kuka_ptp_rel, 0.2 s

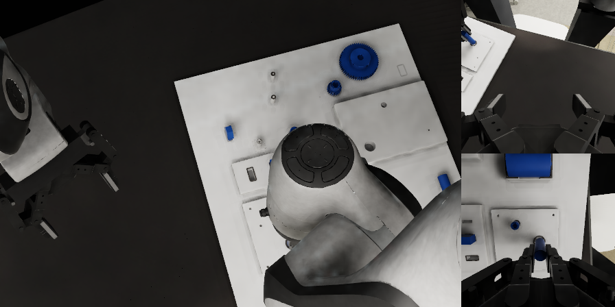R joints 16 -5 8 -168 5 161 72, 295 -125 70, -5 0 -100, -99 16 5, 15. L joints -8 9 -3 -124 -12 106 115, 421 119 189, -46 -12 -88, -26 97 0, 85. Camera 168 33 1017, 28 -13 -95, -42 -91 0

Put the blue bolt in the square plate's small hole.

R: PTP_REL {A1 -0.05, A2 0.22, A3 0.04, A4 0.15, A5 -0.32, A6 -0.09, A7 0.22}
R: GRIP(0.0)
L: GRIP(85.0)
